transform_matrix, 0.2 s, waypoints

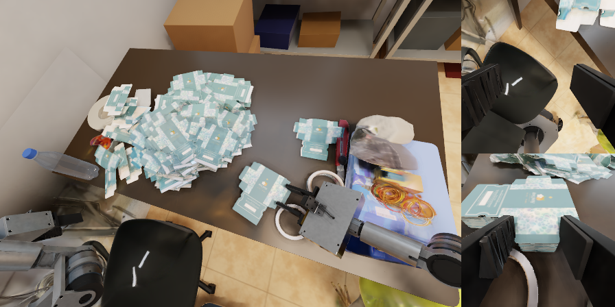R 539 -176 44, 32 79 -52, 93 -38 -1, 46. L 350 446 105, 21 1 -98, 60 -79 12, 72. Camera 454 -132 579, 34 24 -91, 18 -97 -19
right matrix: 0.200 0.926 0.321 0.539 0.477 -0.378 0.793 -0.176 0.856 -0.005 -0.517 0.044; gripper: 0.046
left matrix: 0.774 0.598 0.207 0.350 0.611 -0.792 0.006 0.446 0.167 0.122 -0.978 0.105; gripper: 0.072

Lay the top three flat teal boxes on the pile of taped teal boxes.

right matrix: 0.199 0.926 0.321 0.539 0.479 -0.378 0.792 -0.176 0.855 -0.004 -0.519 0.044; gripper: 0.043
